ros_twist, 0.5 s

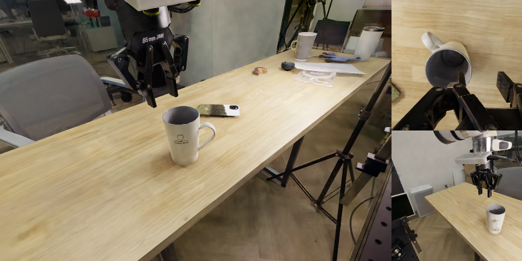R 501 32 197, -1 -6 -100, 1 100 -6, 42. Camera 214 208 351, 61 -54 -58, -69 -72 -5

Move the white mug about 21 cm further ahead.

twist: {linear: {x: 0.003, y: 0.003, z: -0.020}, angular: {x: 0.00, y: 0.00, z: 0.00}}
gripper: {position: 0.042}
